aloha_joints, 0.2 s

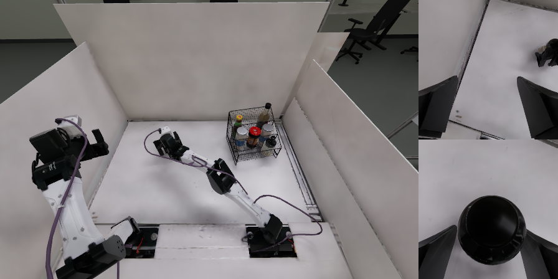R joints 51 161 143 -8 19 6, 488 220 53, 78 45 -44, 51 -86 4, 90. L joints 33 59 80 -49 15 8, 258 426 338, 86 24 -46, 27 -96 0, 92. Camera -126 -36 850, 63 0 -77, -1 -100 -1
[0.574, 1.023, 1.400, -0.859, 0.263, 0.147, 1.00, 0.894, 2.805, 2.503, -0.132, 0.332, 0.099, 0.98]

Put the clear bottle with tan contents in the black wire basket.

[0.574, 1.023, 1.400, -0.859, 0.263, 0.147, 1.00, 0.883, 2.730, 2.456, -0.081, 0.310, 0.098, 0.99]
